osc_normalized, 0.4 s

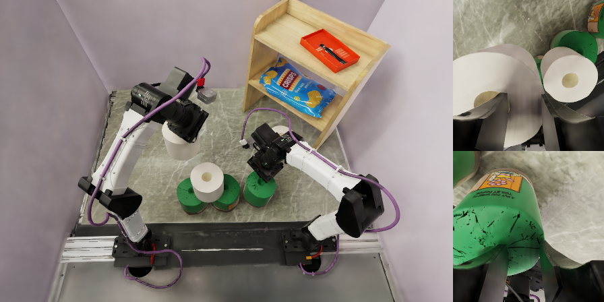R 212 -152 139, 15 15 -98, 68 -74 -1, 33. L 271 112 338, 36 -32 -88, -65 -76 0, 35. Camera -164 27 976, 51 -4 -86, -3 -100 2

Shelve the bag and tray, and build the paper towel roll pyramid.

[-0.001, -0.002, -0.030, 0.001, -0.001, 0.001, 0.49, -0.003, 0.002, 0.003, -0.007, 0.008, 0.000, 0.50]
